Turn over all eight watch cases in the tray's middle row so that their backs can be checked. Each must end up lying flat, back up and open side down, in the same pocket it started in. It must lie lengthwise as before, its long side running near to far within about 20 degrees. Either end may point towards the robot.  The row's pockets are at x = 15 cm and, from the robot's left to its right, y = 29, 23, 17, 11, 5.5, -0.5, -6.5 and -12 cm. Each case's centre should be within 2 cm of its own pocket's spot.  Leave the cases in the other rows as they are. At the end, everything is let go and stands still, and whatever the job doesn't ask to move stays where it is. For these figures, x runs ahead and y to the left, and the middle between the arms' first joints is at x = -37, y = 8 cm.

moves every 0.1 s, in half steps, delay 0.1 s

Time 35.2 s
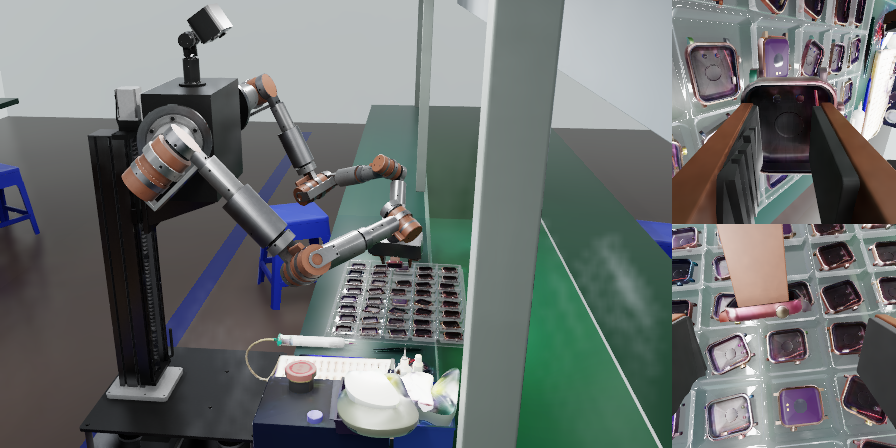C520 R544689694510573568599502484067e482651593 L544695702493570429494429430019e492663801

R497496510505486493500 L500500500500500500510
L500500500500500500510
L500500500500500500510
L500500500500500500510
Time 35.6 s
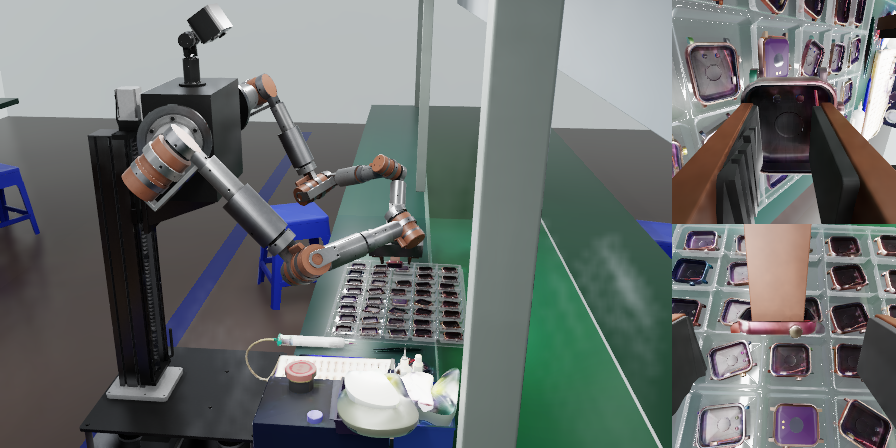C520 R544689695507571570600499490067e482651595 L544695702493570429494429430019e492663801

R501510512 L500500500500500500510
R500522522 L500500500500500500510
R499532534 L500500500500500500510
R500540542 L500500500500500500510
R499530534500500502492 L500500500500500500510
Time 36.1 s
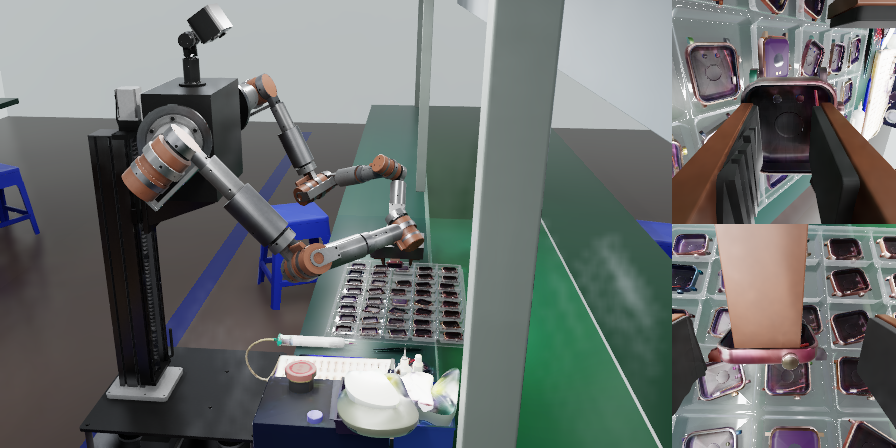C520 R545694702508570571599499489067e482651599 L544695702493570429494429430019e492663801

R498520522500500502492 L500500500500500500510
R499510510500500500473 L500500500500500500510
R498502502500500500475 L500500500500500500510
R500500502500500500491 L500500500500500500510
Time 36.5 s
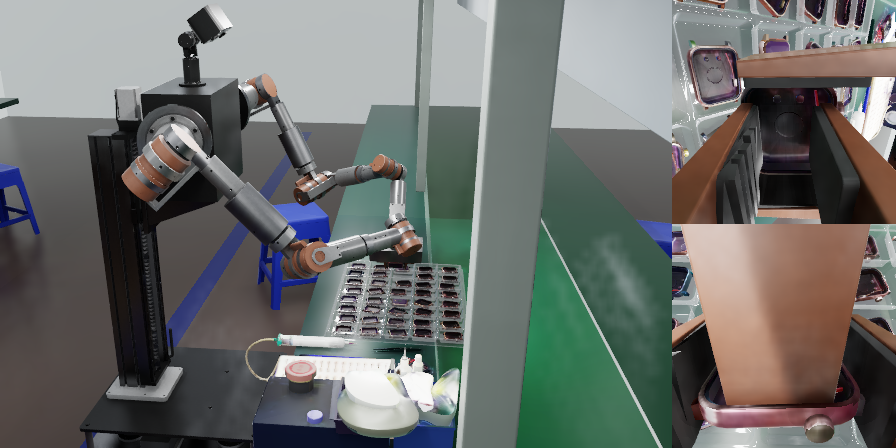C520 R545697705508571571599500489045e481651603 L545695702493570429494429430019e492663801

R500500500500500500491 L500500500500500500510
R500500500500500498491 L500500500500500500510
L500500500500500500510
L500500500500500500510
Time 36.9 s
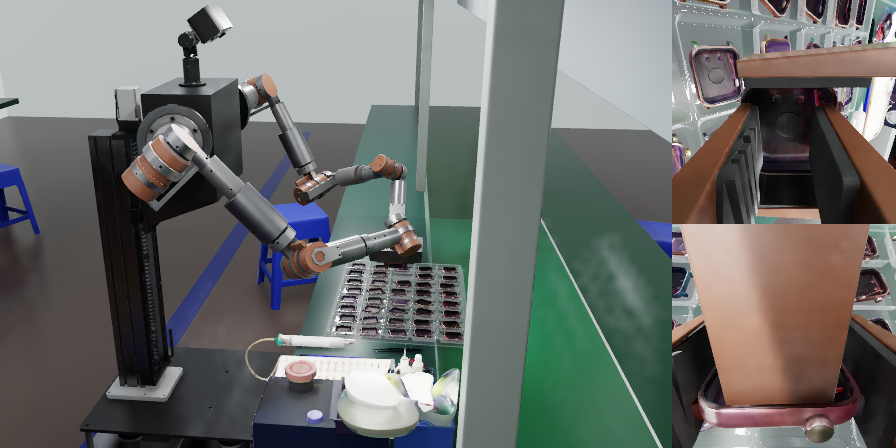C520 R545697705508570571599500489045e481651603 L545695703493570429493429430019e492663801

L500500500500500500510
L500500500500500500510
L500500500500500500496
hold
hold
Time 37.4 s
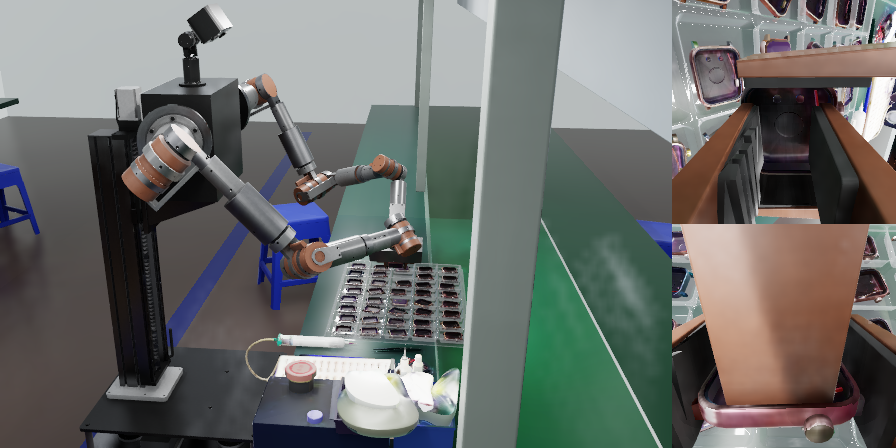C520 R545697705508571570599500489045e481651603 L545695703493570429494429430017e492663801

hold
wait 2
L501496506
L501490512
L502478522
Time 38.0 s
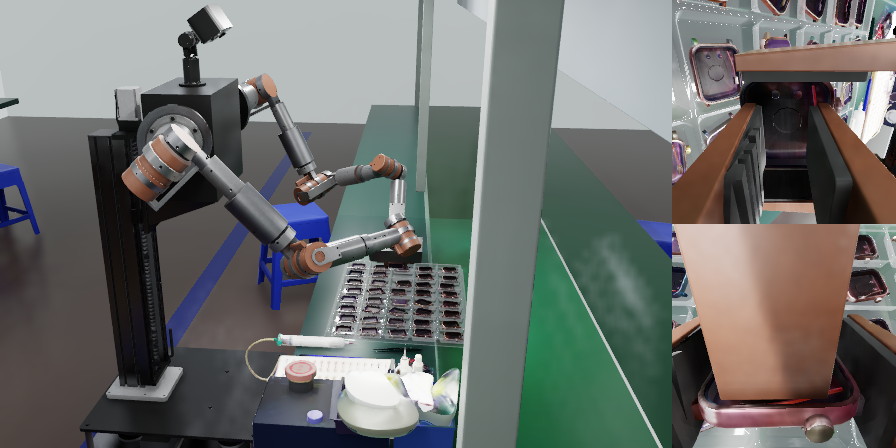C520 R545696705508570571599499489045e481651603 L544694703493570429493429430017e492663802

L503468530
R500500500502516518490 L505470530
R500500500503534534490 L505474526
R500500500505554554490 L504484516
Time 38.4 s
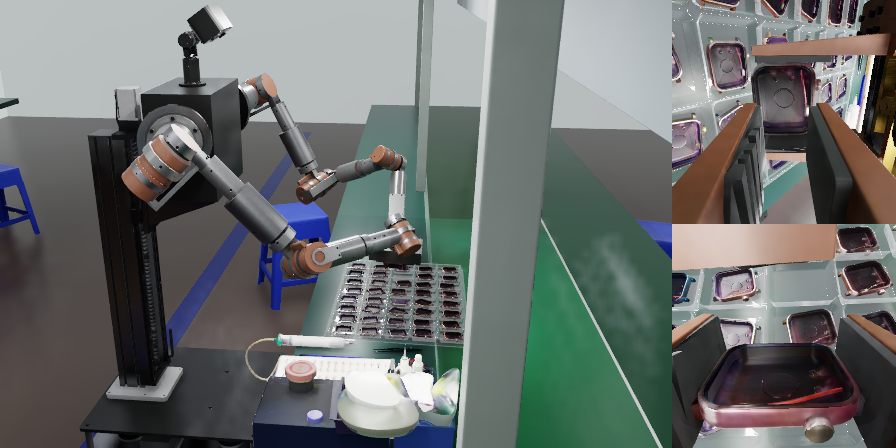C520 R545698705508571570596512476045e481652604 L545688709493570429493429430017e493663806

R500500500507572572490 L503492508
R500500502508578578490 L500498504
R498500502510578577490
R498500502510578577490 L500500500500500500533
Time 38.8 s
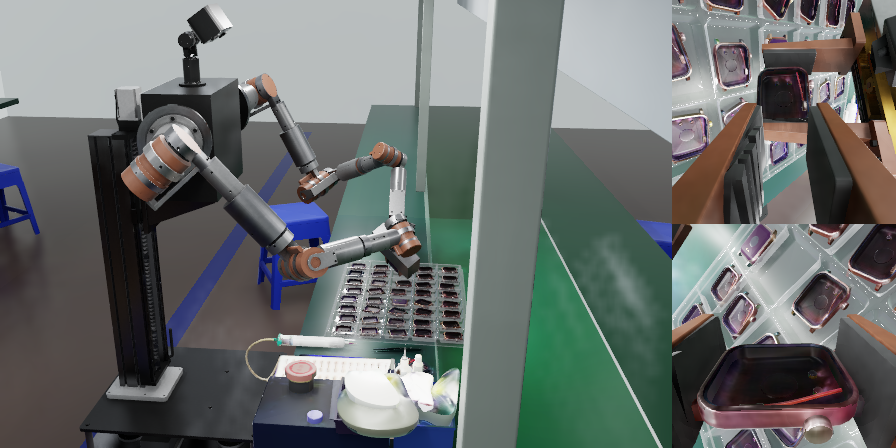C520 R545697705508571570547559434045e478654607 L545687710493570429493429430017e493662807

R498500500508578580490 L500500500500498500533
R500498502508578578490e481514534 L500498500500498500514
R500498502508578578490e478516538
R498500504510578577490
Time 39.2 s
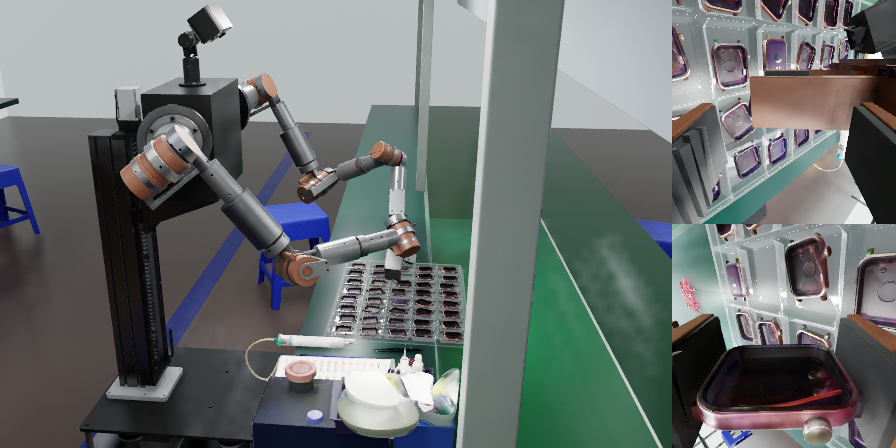C520 R545697705507571570462567436045e475657613 L545686710493570429493428430050e493662807

R500500502510580577490
R498500502508578576490
R498498502508576576490
R498498502509568569490
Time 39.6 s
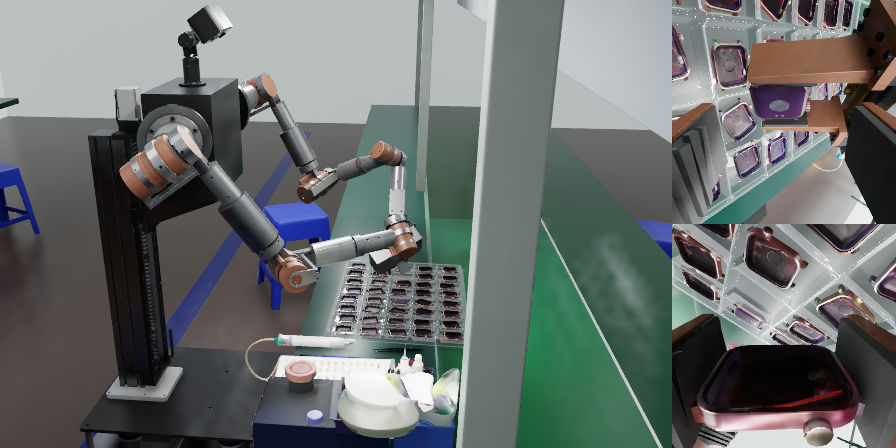C520 R545697705508571570406528482045e471658619 L545686710494570429494428430050e493662807

R498500502508564563490
R500498502503534534490
R498498504501506506490
hold
